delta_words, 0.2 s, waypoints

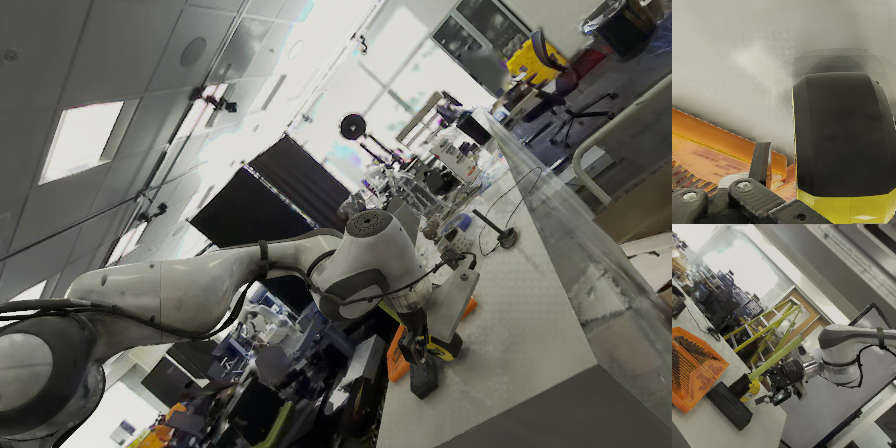R -105 360 743, -26 83 49, -85 4 -53, 88. Camera 408, -8 7 99, 66 75 0

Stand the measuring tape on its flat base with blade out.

R right 4 down 4 away 3 tipnear 1 cw 1 tipright 2
